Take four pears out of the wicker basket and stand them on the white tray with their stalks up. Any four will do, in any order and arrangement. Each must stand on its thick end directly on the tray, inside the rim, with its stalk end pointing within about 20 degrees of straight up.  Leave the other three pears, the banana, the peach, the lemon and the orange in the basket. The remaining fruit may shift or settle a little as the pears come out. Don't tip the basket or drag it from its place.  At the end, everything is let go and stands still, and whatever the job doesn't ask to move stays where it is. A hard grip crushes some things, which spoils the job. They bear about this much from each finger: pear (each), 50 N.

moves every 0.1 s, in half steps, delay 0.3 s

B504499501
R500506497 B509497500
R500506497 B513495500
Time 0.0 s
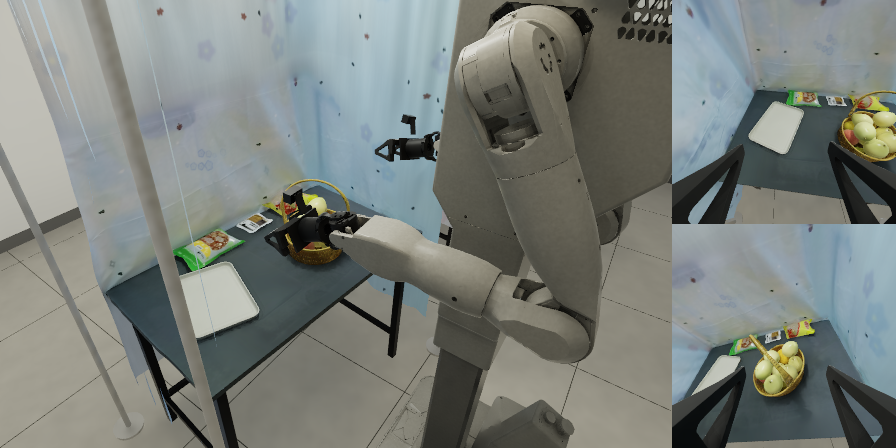C534 R536648573426534558567530568089e646639459 L462654471425538554558499581089e595640384 E500562

R500506497 B517494500
R499504498 B518493500
R499504498 B519492500
B519492500
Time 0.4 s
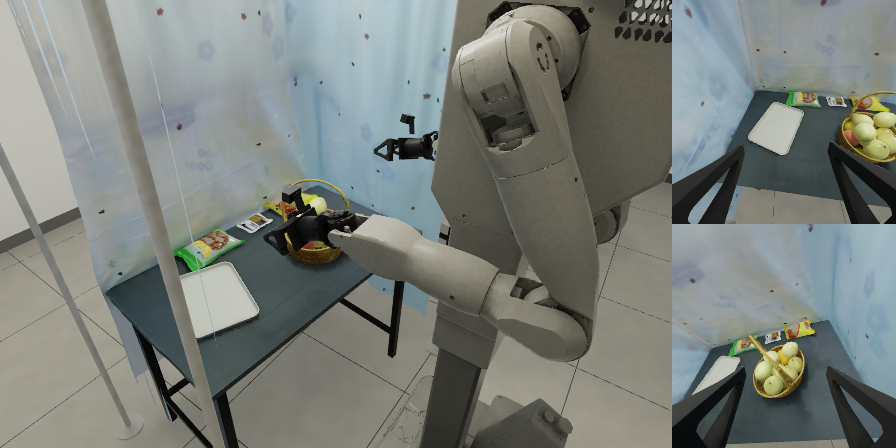C534 R535648574426534558567530568089e645639460 L461654472425538554558499581089e594640385 E500562

B519492500
B519492500
B518493500
B518493500
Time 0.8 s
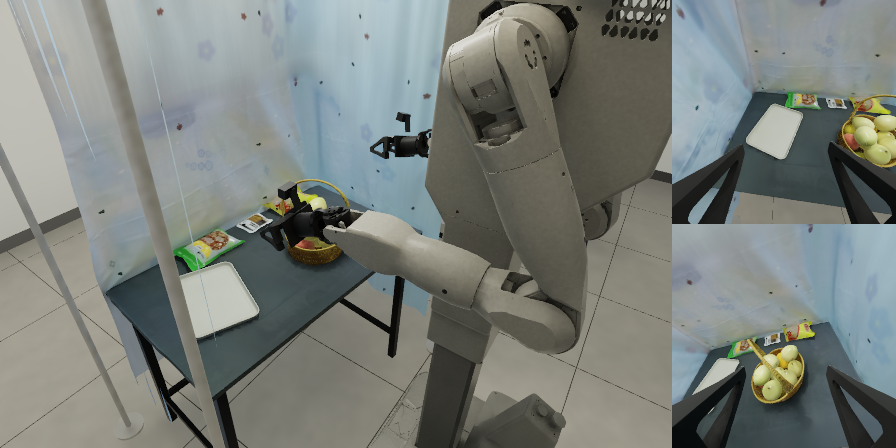C534 R532648578426534558567530568089e642639464 L458654476425538554558499581089e591640389 E500562

B518493500
B518492500
B519492500
B519492500
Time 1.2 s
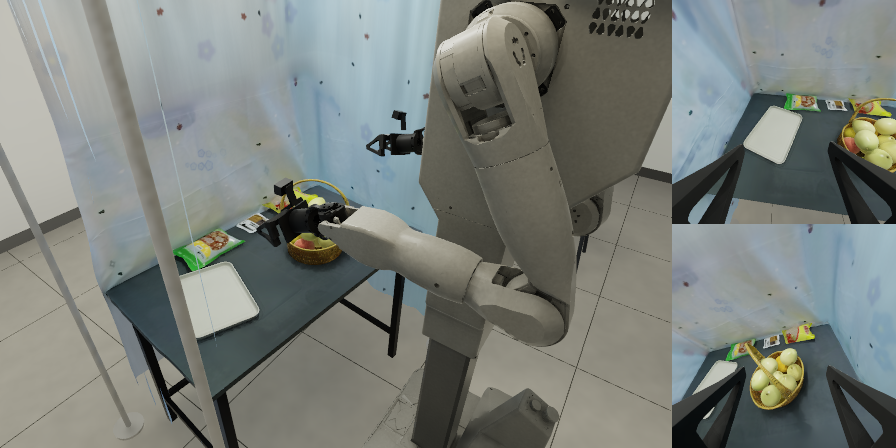C534 R529648582426534558567530568089e640639468 L455654480425538554558499581089e588640393 E500562

B519492500
B519493500
B518493500
B518493500
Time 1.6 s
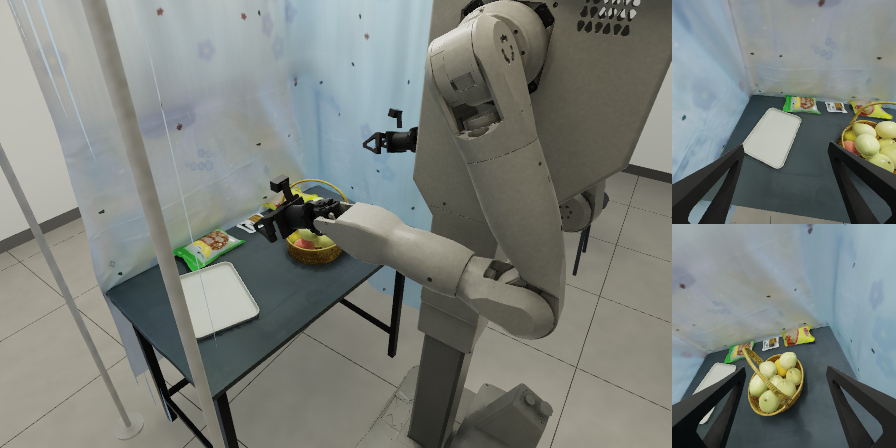C534 R527648587426534558567530568089e637639472 L453654484425538554558499581089e586640397 E500562

B518492500
B518492500
B519492500
B519492500
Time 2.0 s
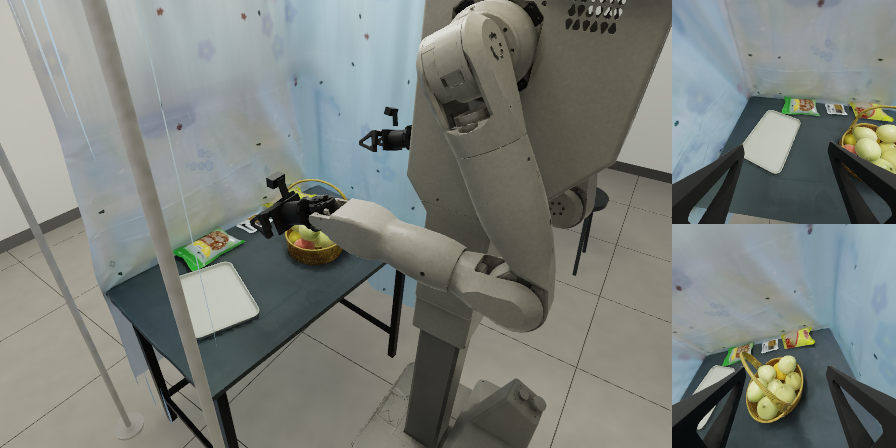C534 R524648591426534558567530568089e634639476 L450654488425538554558499581089e583640401 E500562

B519492500
B519493500
B518493500
B518493500
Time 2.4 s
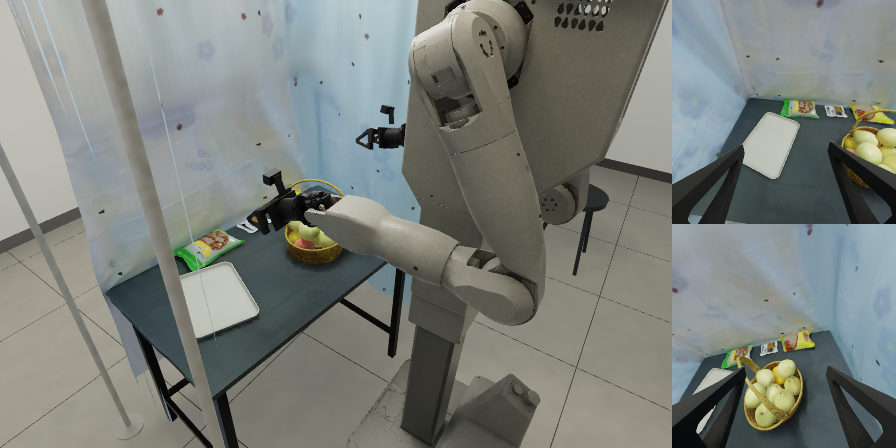C534 R521648595426534558567530568089e632639480 L447654492425538554558499581089e580640405 E500562

B518492500
B518492500
B519492500
B519492500
